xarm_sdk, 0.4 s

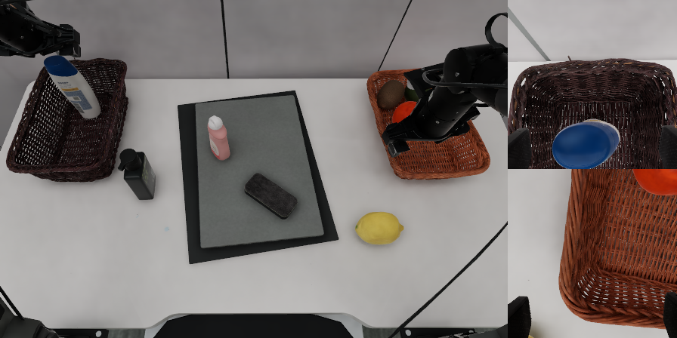R 366 -310 130, 12 -7 -99, 27 -96 10, 86. L 535 392 208, 50 1 -87, 1 -100 0, 84. Camera -3 2 688, 49 0 -87, 0 -100 0
right.set_servo_cartesian([366.2, -310.1, 130.1, 174.4, -5.4, 16.1])
right.set_gripper_position(732)
left.set_servo_cartesian([534.9, 391.7, 208.1, -180.0, -29.7, 0.8])
left.set_gripper_position(714)

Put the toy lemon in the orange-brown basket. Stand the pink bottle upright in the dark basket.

right.set_servo_cartesian([354.3, -304.2, 128.4, 175.4, -4.9, 23.3])
right.set_gripper_position(739)
left.set_servo_cartesian([528.8, 374.6, 222.7, -179.5, -30.4, -2.3])
left.set_gripper_position(719)
